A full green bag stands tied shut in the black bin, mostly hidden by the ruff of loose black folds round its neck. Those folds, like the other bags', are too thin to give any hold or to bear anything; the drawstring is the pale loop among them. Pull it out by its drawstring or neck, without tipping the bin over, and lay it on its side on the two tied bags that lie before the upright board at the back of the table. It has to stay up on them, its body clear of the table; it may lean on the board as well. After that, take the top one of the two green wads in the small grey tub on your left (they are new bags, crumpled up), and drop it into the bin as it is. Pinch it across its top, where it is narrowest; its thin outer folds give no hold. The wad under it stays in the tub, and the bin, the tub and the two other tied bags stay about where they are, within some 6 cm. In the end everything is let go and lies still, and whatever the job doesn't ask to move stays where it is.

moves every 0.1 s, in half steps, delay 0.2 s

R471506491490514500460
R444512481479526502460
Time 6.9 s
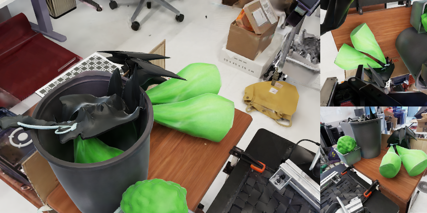C548 R564591388463593500440476424088e649545287

R406520468467542504461
R383528464459552502470
R367534463455560502479
R363536462453564503488
R360536464453566503500
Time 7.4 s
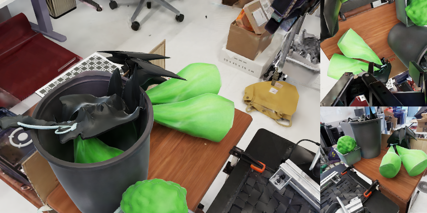C548 R549593381461591490425462446049e644541290

R363534462451568503500
R365532462451568503500
R365532460450568505500
R365532460450568505500
R365532458450568505500
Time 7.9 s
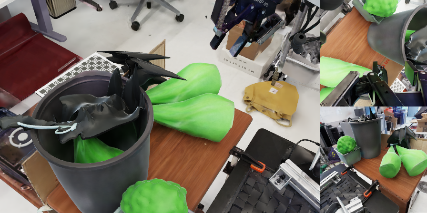C548 R522599372452586480413450494045e633535296

R366532456451568503500
R366534456451568503500
R366534456451568503500
R365534458448568505500
R365534458448568505500
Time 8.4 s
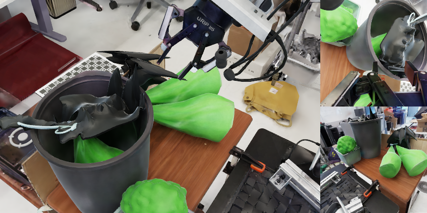C548 R496604363441577476423454544045e623532301

R367534461449568503500
R367532461449568503500
R363528462449566503500
R360526464448566505500
R360524466448564505500
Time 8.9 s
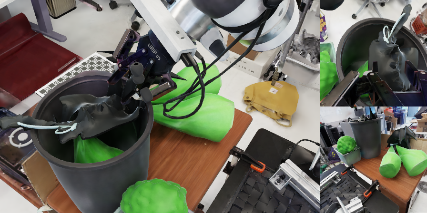C548 R471610355429568481451473583045e611530307

R373524472455558504500
R386520479459552502500
R421512489471536503500
R451504499483522503500
R474496507491512502500
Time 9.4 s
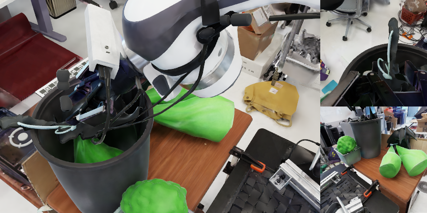C548 R450615348423563488482497598045e598531313

R488490508493508503500
R493488505495506503500
R495490503496506501500
R497494504
hold
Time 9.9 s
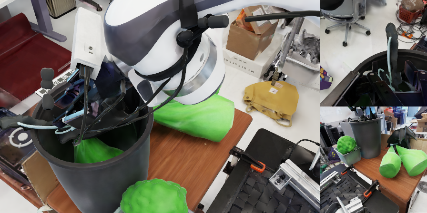C548 R447615349422562489486500599045e594531315

hold
hold
hold
R482514497
R465526493
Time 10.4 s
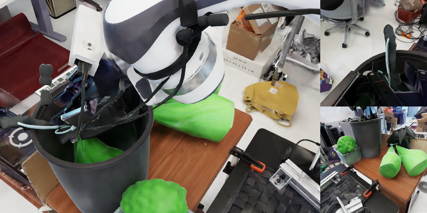C548 R447614349422562490488501599045e592532315

R445540492
R432550491502498502500
R432550493
R438546496
R455530502
R471514503
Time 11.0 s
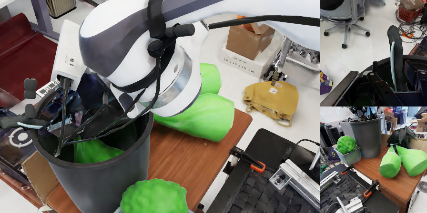C548 R438622347422562489488502599045e585534318

R483502503
R491496502
R496496499502498502460
R500500500502500500460
R502504500500500500460
